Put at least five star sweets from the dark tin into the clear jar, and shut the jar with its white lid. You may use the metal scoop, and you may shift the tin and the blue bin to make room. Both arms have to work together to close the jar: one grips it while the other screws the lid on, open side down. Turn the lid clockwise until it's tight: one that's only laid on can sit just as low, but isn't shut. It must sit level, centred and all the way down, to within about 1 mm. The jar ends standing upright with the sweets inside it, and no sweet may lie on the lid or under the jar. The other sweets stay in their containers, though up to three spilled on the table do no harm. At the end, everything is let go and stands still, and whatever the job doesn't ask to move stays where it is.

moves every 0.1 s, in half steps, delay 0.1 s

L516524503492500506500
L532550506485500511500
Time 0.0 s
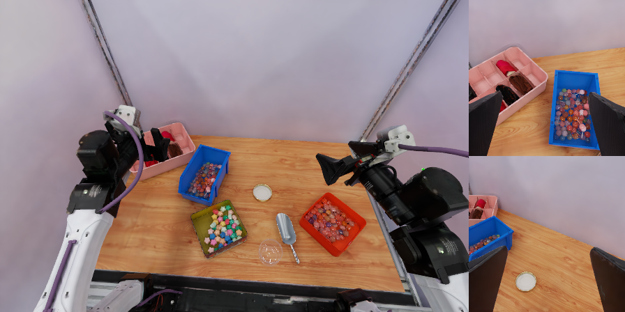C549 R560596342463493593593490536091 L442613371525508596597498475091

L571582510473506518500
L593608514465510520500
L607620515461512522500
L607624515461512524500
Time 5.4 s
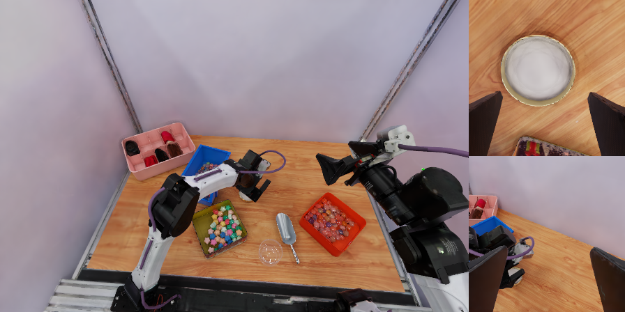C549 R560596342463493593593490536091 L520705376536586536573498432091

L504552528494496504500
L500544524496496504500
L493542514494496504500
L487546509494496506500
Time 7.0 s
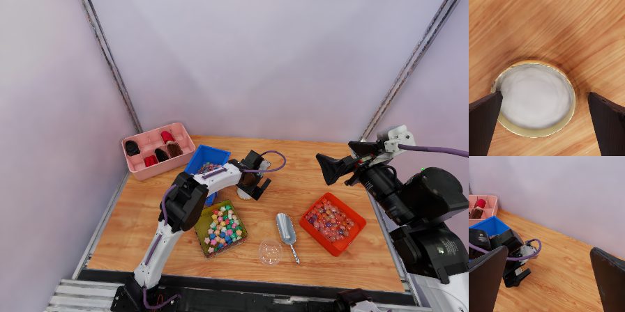C549 R560596342463493593593490536091 L521712381534587536575498434091

L497504490
L497506488
L497506488
L497506488
L497506488
L497506488
L497506488
L497506488
L495500490496502504500
L494492492494502504500
L496480494494502504500
L498468496
L490458493498502500500
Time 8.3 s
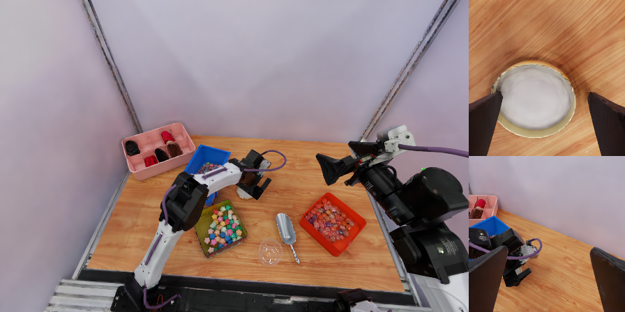C549 R560596342463493593593490536091 L521712382533588535575498434091

L481448489502500498500
L475444484504498496500
L462440476504494498500
L469442478504494496500
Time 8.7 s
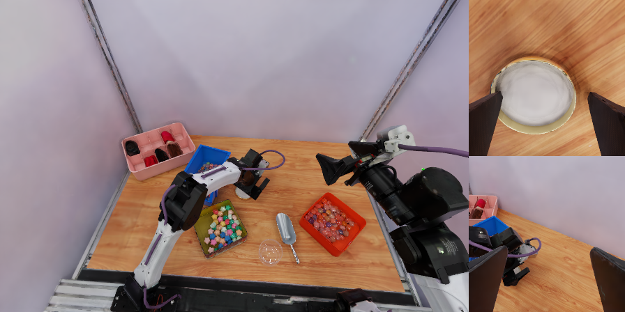C549 R560596342463493593593490536091 L518712380531589533576498435091

L479444483506498496500
L494444492510500493500
L502442498510502493500
L506442502512502493500
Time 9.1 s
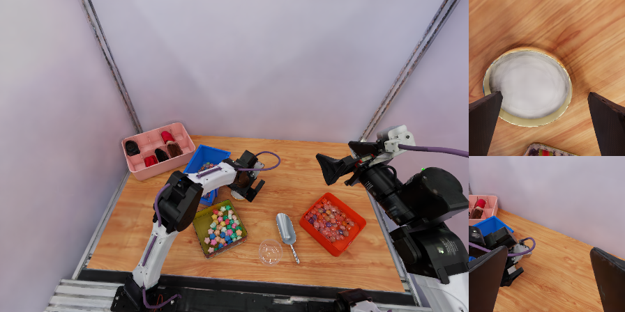C549 R560596342463493593593490536091 L513712377529590532577498437091

L508442503512502493500
L508442503512502493500
L508442503512502493500
L508444503510502493500
L510450503510502493500
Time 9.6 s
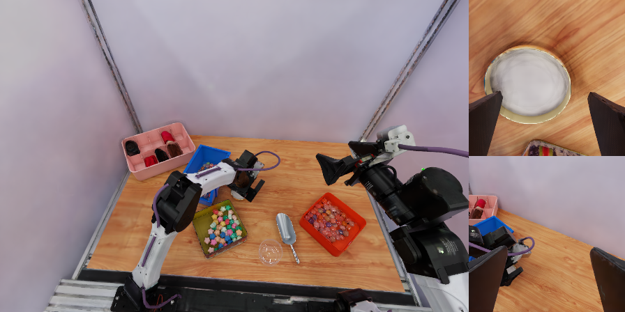C549 R560596342463493593593490536091 L513709377530589533577498437091

L508468501506502496500
L506490498
L504506496
L502512496
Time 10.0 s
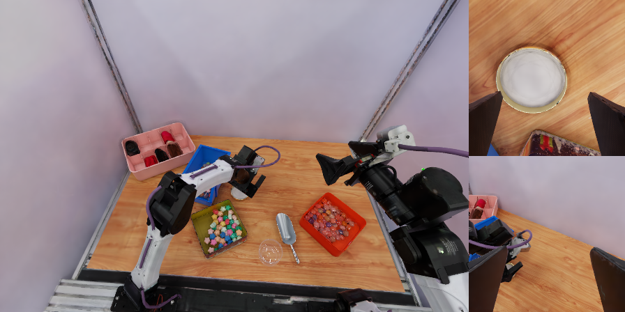C549 R560596342463493593593490536091 L514703378532587536577498437091

L500512498
L500510498
L500510498
L500510498
L500510500
L500510498
L500510498
L500510500
L496508500500488500500
L492508500500478500500
L488504499500466500500
L486502497502458500500
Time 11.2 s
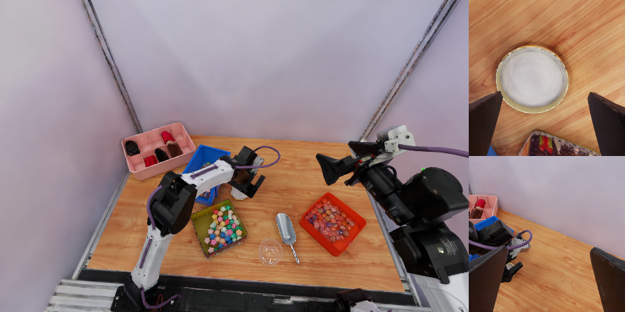C549 R560596342463493593593490536091 L513705378530588537581498441091

L488500493502456500500
L489496491504456498500
L492488493504456498500
L492482493506456498500
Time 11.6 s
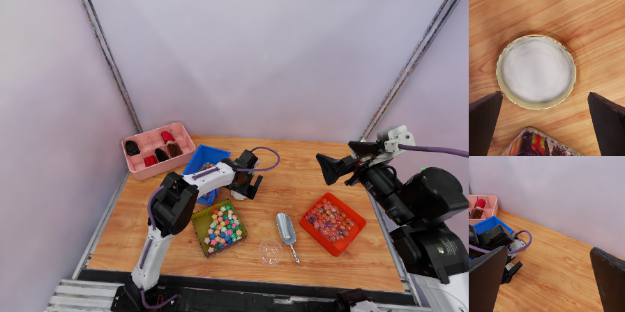C549 R560596342463493593593490536091 L510708376520589540590499457091

L494476496508464498500
L496476494506472498500
L496478494504482498500
L494476496504488498500
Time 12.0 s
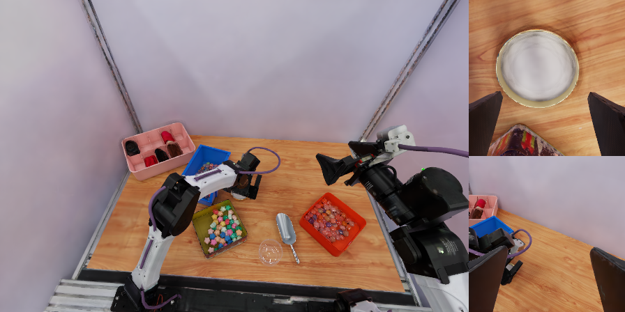C549 R560596342463493593593490536091 L510708376516589543595499468091

L494476498506492500500
L494476498506494500500
L494476498506494500500
L498474498506496498500
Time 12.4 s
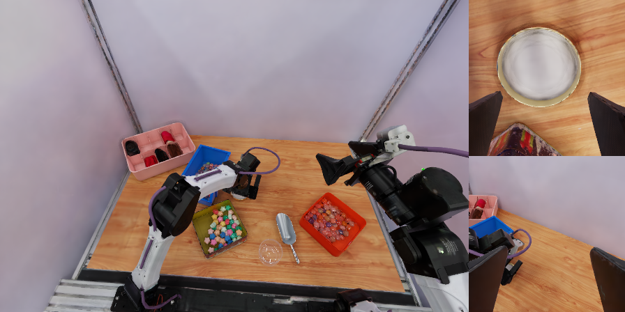C549 R560596342463493593593490536091 L509708376514589543596500471091

L502472500506498498500
L504478502
L502492502
L500504500
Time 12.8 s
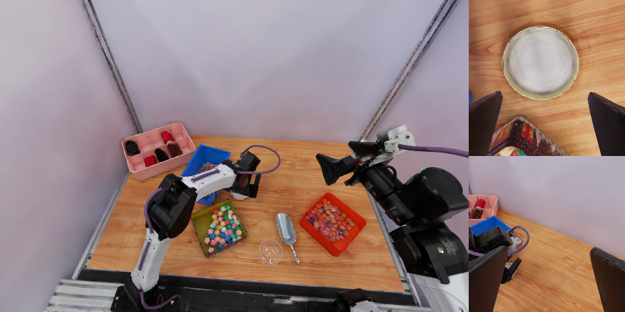C549 R560596342463493593593490536091 L510704376515587546596499472091

L500508500
L500508500
L500508500
L500508500
L500506500
L500506500
L500506500
L500506500
L500506500
L498512506
L499518510500500498500
L497526510
L499534510
L500540506
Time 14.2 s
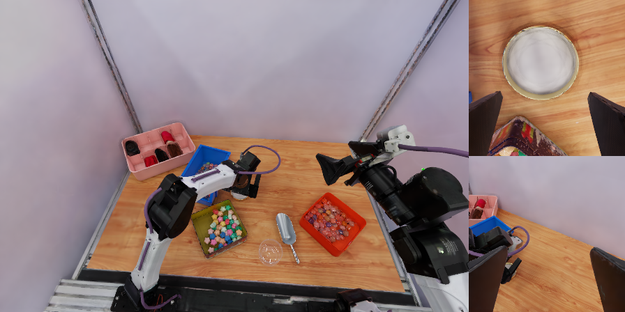C549 R560596342463493593593490536091 L510705376515587547596499472091

L498544506498502500500
L499538510
L501528518
L504520526
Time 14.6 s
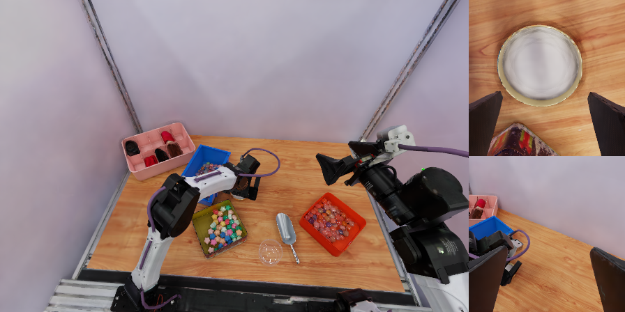C549 R560596342463493593593490536091 L509710376513588545596500472091

L506514534
L511506541
L513498547504500494500
L511502541504500494500
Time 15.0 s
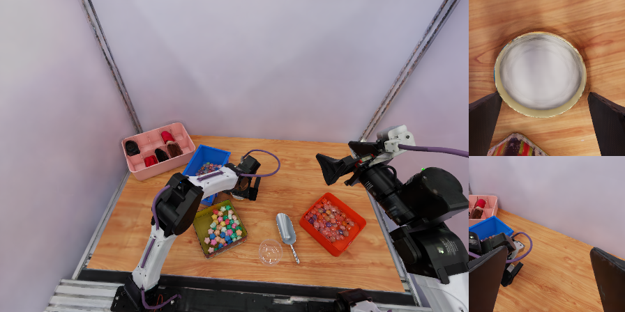C549 R560596342463493593593490536091 L510712378513588545596501472090

L508504534
L503508524
L503510520
L501510516
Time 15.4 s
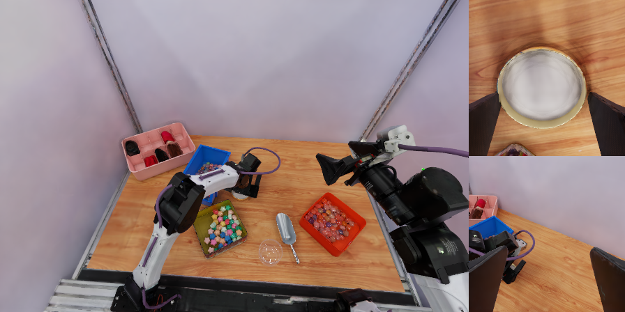C549 R560596342463493593593490536091 L511712380513588546596500472090

L501510516
L501510516
L501510516
L501510516
L499510514
L499508510
L498508504
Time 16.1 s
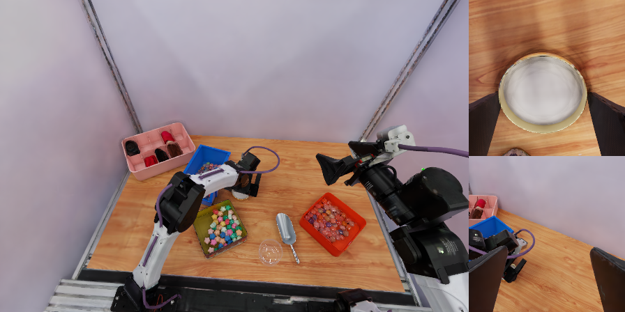C549 R560596342463493593593490536091 L511712382515587546596498472090

L498508502
L498508502
L498508500
L498508500
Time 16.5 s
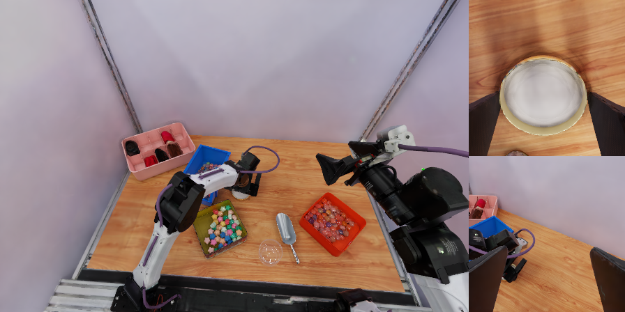C549 R560596342463493593593490536091 L512712383516587547596498471090

L496508498
L496508498
L496508496
L496508496
L496508496
R500500500500500500460 L496506496498500502481
R500500500500500500460 L496506496498500502481
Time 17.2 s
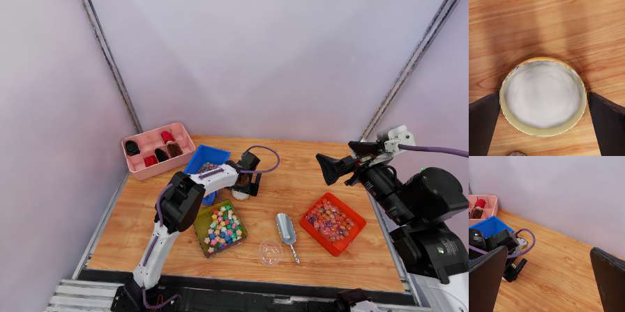C549 R560596342463493593593490536081 L512712383516587547596498471086

R500500500500500500460 L496506496496500502486
R500500500500500500479 L496506494496500502488
R500500500500500500484 L493496488494500504488
R500500500500500500494 L491486481490498507488
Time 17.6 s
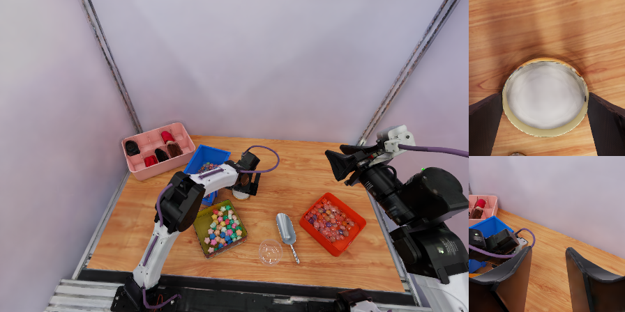C549 R560596342463493593593490536033 L512712383516587547596498471084

L490462473489498511490
L490436465487500513490
L487392459485500513490
L491346458489500511490
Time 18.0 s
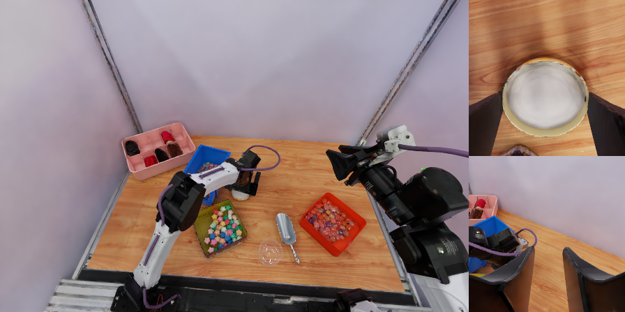C549 R560596342463493593593490536033 L510710381511591541596502471084

L511306477498500500490
L521290487503500492490
R488532501490502493500 L520292497512496469490
R476564501479504485500 L518304501517494449490
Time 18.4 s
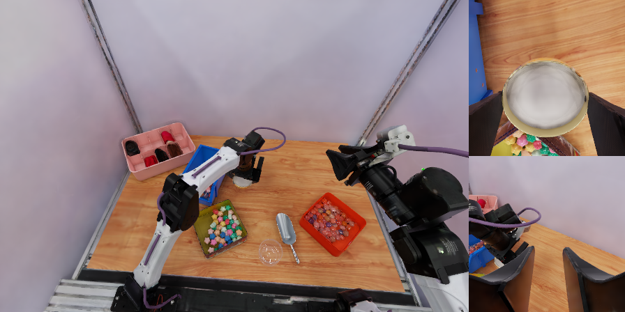C549 R560596342463493593593490536033 L514682386516588546596497472084

R446604497467498478500 L470352476511490427490
R426636499456494473500 L432362468514484407490
R414658501450490469500 L395362462519478393490
R410664502450490467500 L399342482533474384490
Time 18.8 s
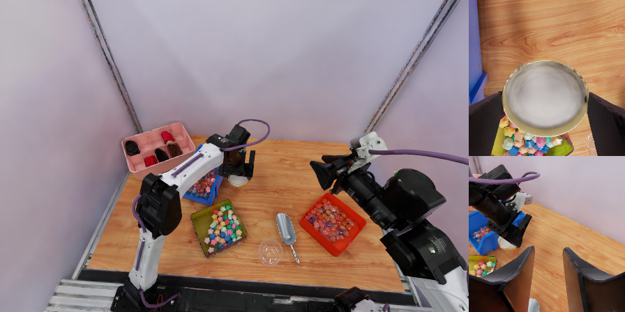C549 R547610339454510588588488547033 L499679377532586541595472485084

R410662500450488467500 L417346487539478383490
R407654494454488469500 L422368477533484388490
R407646490454486469500 L420384467529488392490
R405646486454486471500 L412386463529490394490
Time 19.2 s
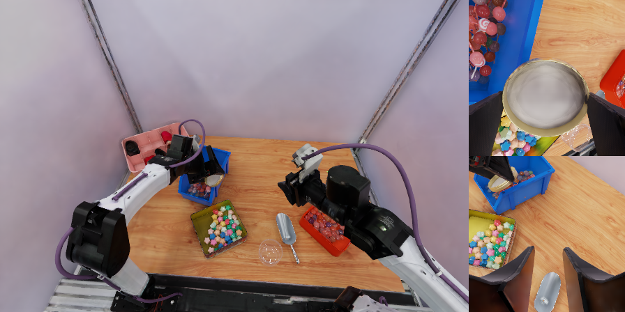C549 R532631340450537578581487558033 L481670375554564556577436499084

R407640482454486473500 L407386456530488396490
R405634482456486475500 L405384450530490400490
R405624482456486475500 L402390446530490406490
R401614482458484477500 L398398444531490412490
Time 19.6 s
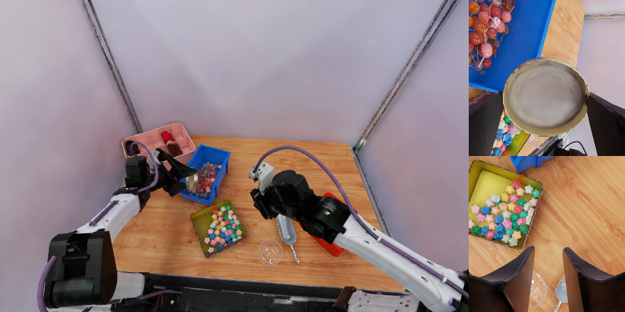C549 R514660337453566558571490570033 L457666370563530572532406512084

R399608482459482479500 L411426453528488430490
R396610478457482479500 L424448463525488448490
R407594484463484482500 L466452474524498472490
R419576487471488486500 L495448480523506489490
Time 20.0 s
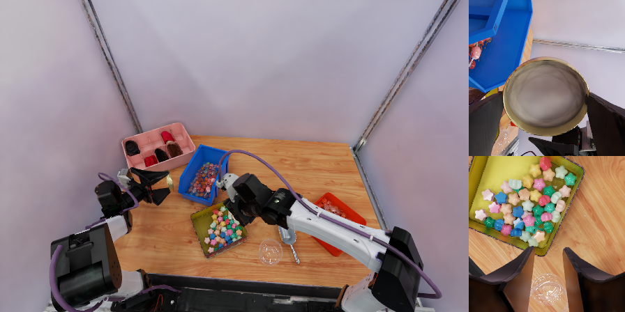C549 R499679336458582539563496577033 L440666367556509582497401513084

R451538489482494493500 L515442483524510500490
R473508488490498499500 L519448485522510505490
R489490489 L517458487518508505490
R493486490 L515462487516508505490
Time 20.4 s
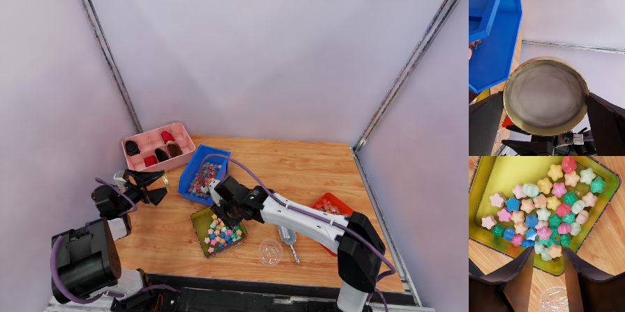C549 R494686335461586532561499579033 L440663366558504582495400508085

R493486490 L515468489512506505490
R494486492 L511476491510504503490
R494486492 L508488496
R496492494
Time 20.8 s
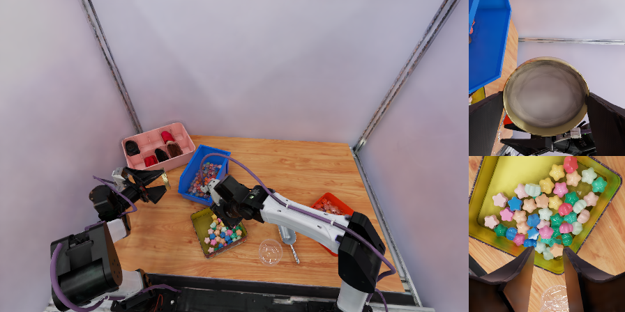C549 R493685335460586531561499579033 L441658365559500581498400501085

R498496496 L502508502
L502510502
L500510502
L500508502
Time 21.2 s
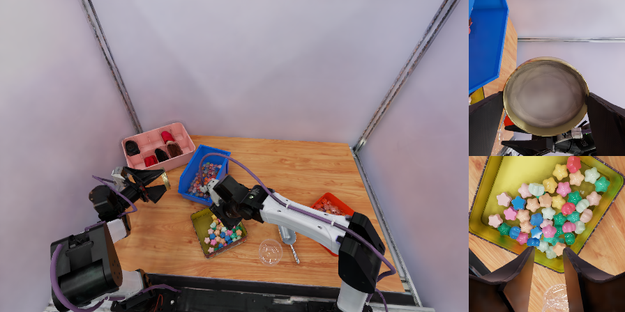C549 R493684334460587530561500579033 L441658364559499580498400501085

L498506502
L498506502
L498504502
L498504502
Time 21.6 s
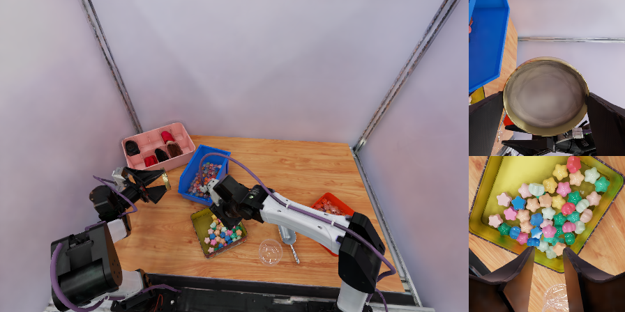C549 R493684334460587530561500579033 L441658364559500580497400501085

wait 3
R490504495502482500500
R477508489502466502500
R465516482502448502500
R457524479502436502500
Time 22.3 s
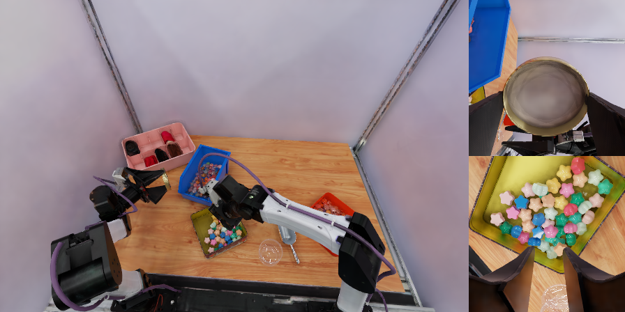C549 R491684333457586527554501584033 L441659365559500580497400502085

R451534479502432500500
R450542477502430500500
R452542475502430498500
R456540473502430500500
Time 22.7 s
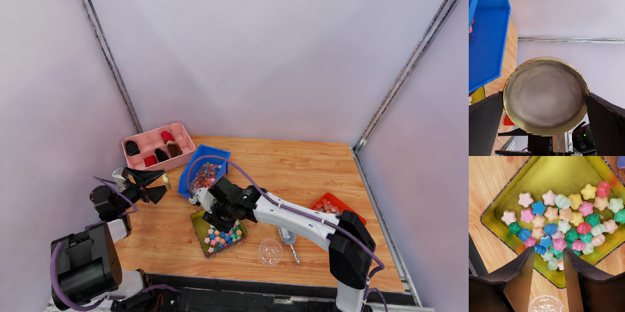C549 R485688330451586513527500596033 L441659365559500580497400502085

R458538473500430500500
R464540468498430498500
R464544468498430496500
R464544468498432496500
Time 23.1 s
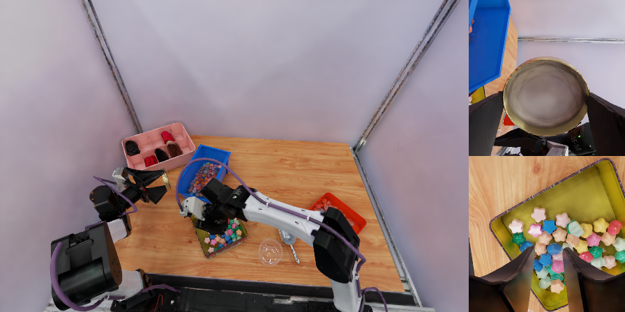C549 R478690328448585501501499600033 L441659365559500580497400502085

R464558472498440498500
R464570476498446500500
R479578483498464498500
R489582489496480498500
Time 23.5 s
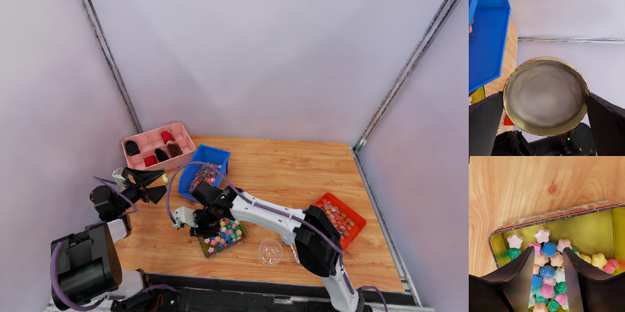C549 R471698326450586488473498596033 L441659365559500580497400502085

R499572490496490498500
R501566490496494500500
R511568485494494496500
R515568481492494495500
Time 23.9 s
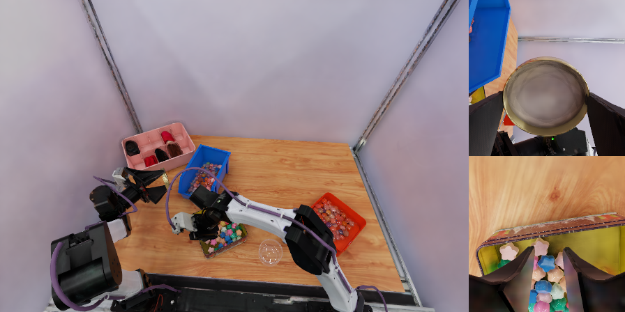C549 R470702326450586488472497596033 L441659365559500580497400502085

R515560483492494495500
R513548483492494495500
R511540485494494496500
R511538483494494496500
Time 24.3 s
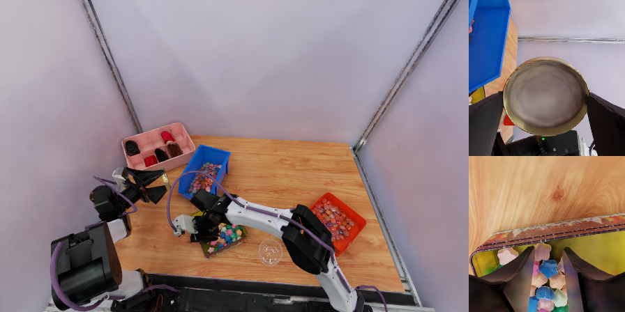C549 R471706326450586488472497596033 L441659365559500580497400502085

R511538483494494494500
R513538483492494495500
R513534485492494495500
R511524487494496496500
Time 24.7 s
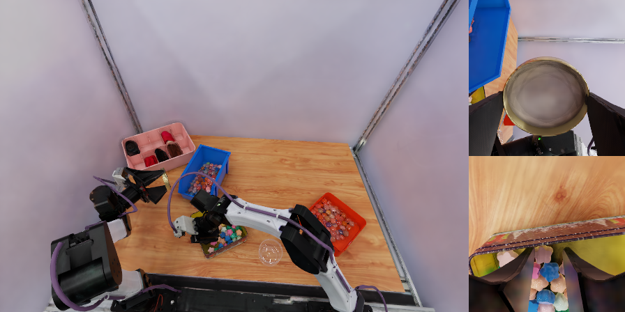C549 R472709324451586485470499595033 L441659365559500580497400502085

R506510494
hold
hold
hold
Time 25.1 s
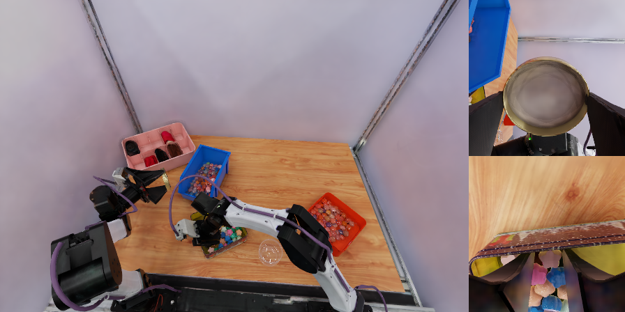C549 R472711323452586483469501595033 L441659365559500580497400502085

hold
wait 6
R500498502500502500468
R500498502500500500468
R500498502500500500480
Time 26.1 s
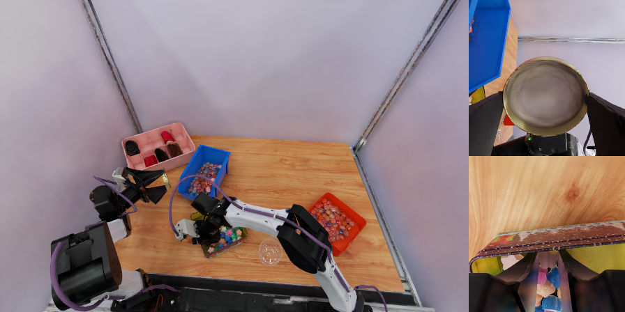C549 R472711323452586483469501595021 L441659365559500580497400502085

R500498502500500500480
R500498502500500500480
hold
R512482493498500494490
R521466487493500490490
R517416491496504492490
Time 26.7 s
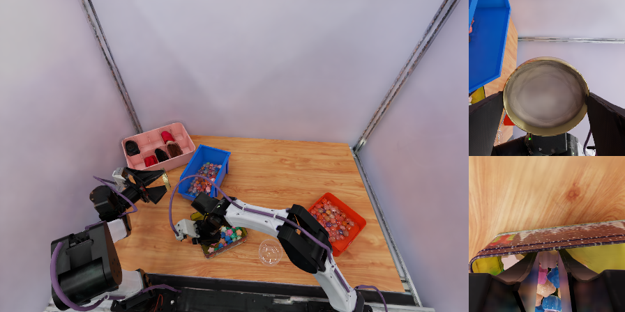C549 R473711323454587482469503595021 L441659365559500580497400502085

R508366501500508498490
R531352508506526506490
R565356508511544509490
R620400493508560503490
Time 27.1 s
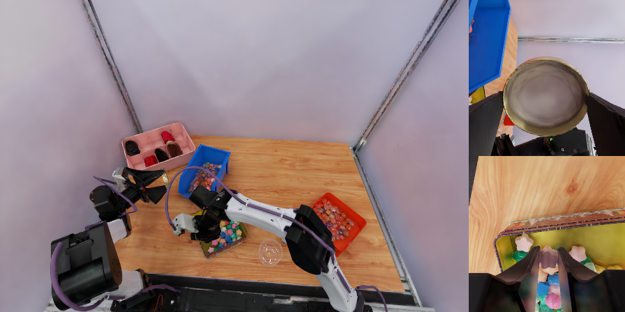C549 R476695321453587484474503596021 L441659365559500580497400502085

R650446491506568500490
R664484494504572494490
R664500492503574492490
R656496496506572496490
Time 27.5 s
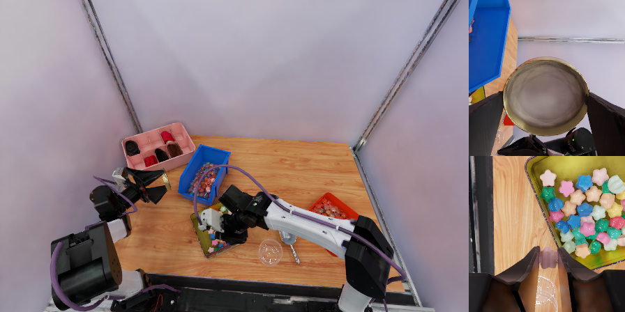C549 R499689317453588496500504600021 L441659365559500580497400502085

R648490497510570499490
R625512506512560503490
R601542514514552505490
R561574514510534503490
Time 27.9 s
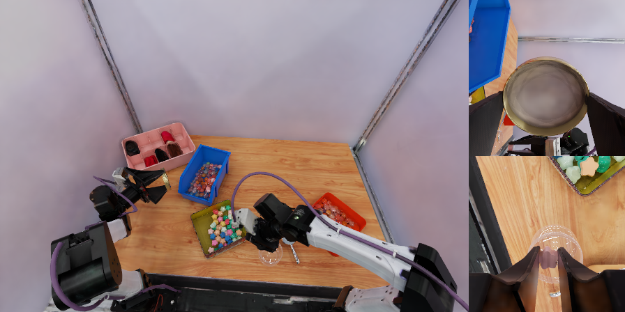C549 R522689313455589512529502596021 L441659365559500580497400502085

R529588516508520501490
R507570516506510500490
R503556514504508498490
R503534514504508498490
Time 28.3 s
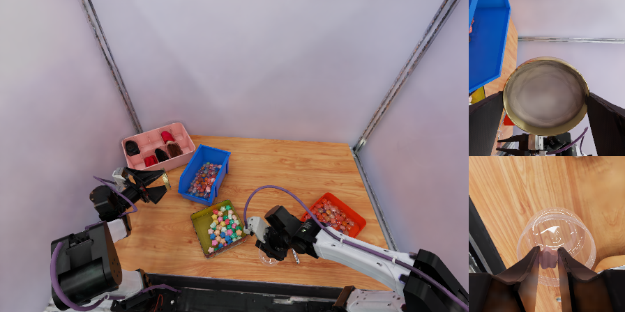C549 R529702312458590515537502593021 L441659365559500580497400502085

R503520514504508500490
R503510514506508500490
R503508514506508500490
R505510510504508498490
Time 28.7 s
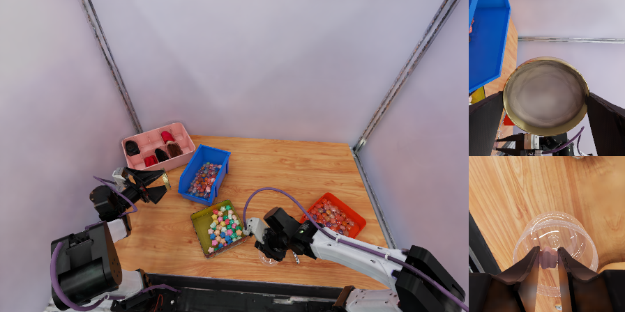C549 R529704312458589515537502593021 L441659365559500580497400502085

R507510510504506498490
R506508508502506498490
R504506506
R502502504
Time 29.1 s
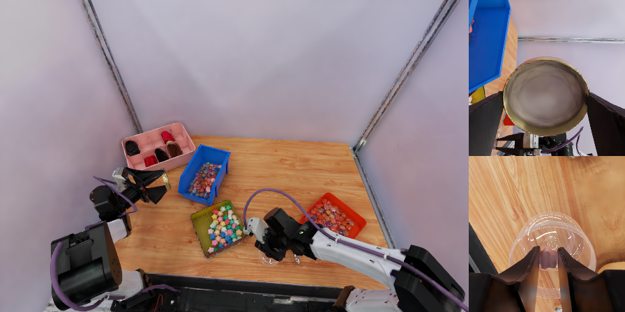C549 R529704313459589517539500592021 L441659365559500580497400502085

hold
hold
hold
hold
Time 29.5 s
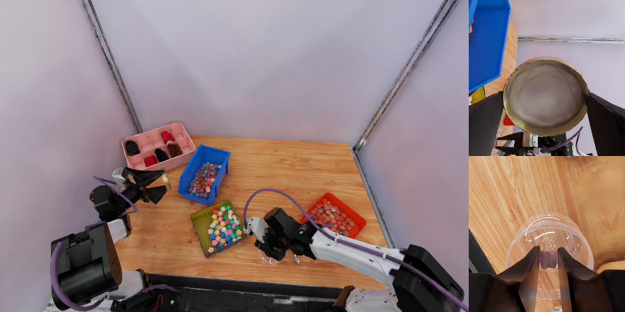C549 R529705313459589518540500592021 L441659365559500580497400502085

R500500500500498500514
R500500500500498500512
R500500500500498500511
hold
hold
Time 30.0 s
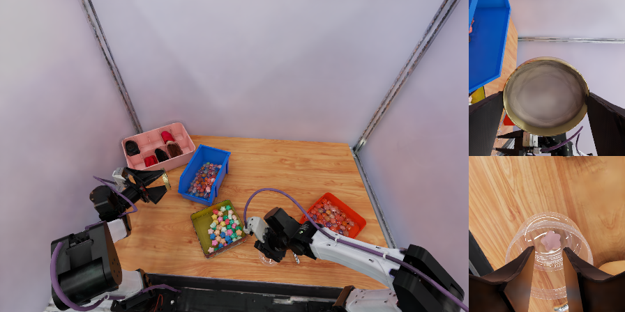C549 R529705314459589518540500591032 L441659365559500580497400502085

hold
R511474489496502494500
R521448481489504491500
R494410504494518494500
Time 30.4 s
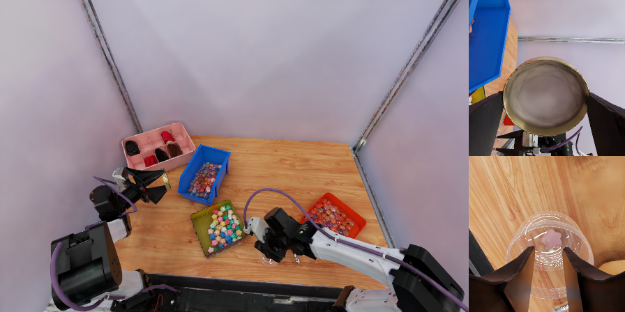C549 R531705312462591516540501591032 L441659365559500580497400502085

R458374539504530504500
R412394574511546509500
R387438589511558509500
R381488582502562502500
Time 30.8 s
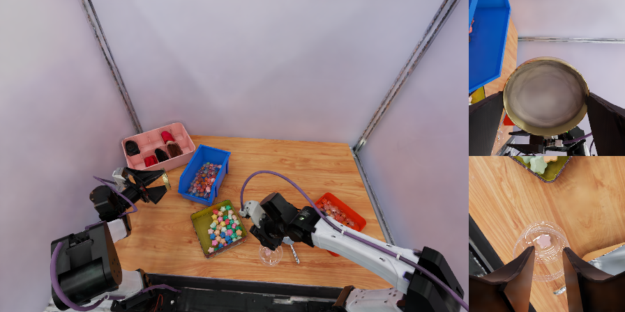C549 R520688322460588526554500584032 L441659365559500580497400502085

R381504582502564500500
R379490588506566502500
R375478592510566503500
R377478588510564503500
